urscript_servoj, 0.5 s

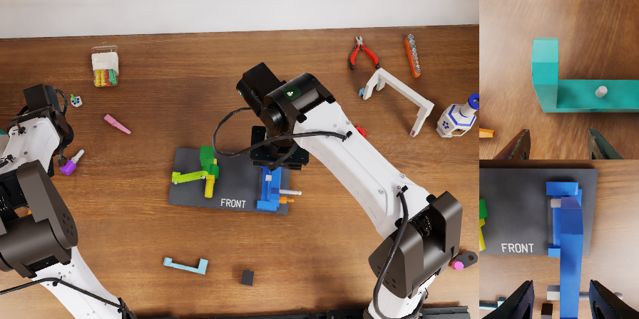R joints 33 109 103 -81 0 40, 311 -50 175, 2 2 -100, -12 -99 -3, 39. L joints 18 118 81 -41 -46 -78, 356 500 75, -11 72 -69, 98 19 4, 40. Camera 33 35 906, 36 -2 -93, -4 -100 1
servoj([0.5808, 1.9044, 1.7897, -1.4205, 0.0001, 0.6927]) # right
rq_move(149) # right
servoj([0.3165, 2.0640, 1.4218, -0.7088, -0.8069, -1.3659]) # left
rq_move(147) # left

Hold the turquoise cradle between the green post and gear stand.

rq_move(148) # right
servoj([0.3248, 2.0902, 1.4024, -0.6883, -0.8624, -1.3451]) # left
rq_move(145) # left
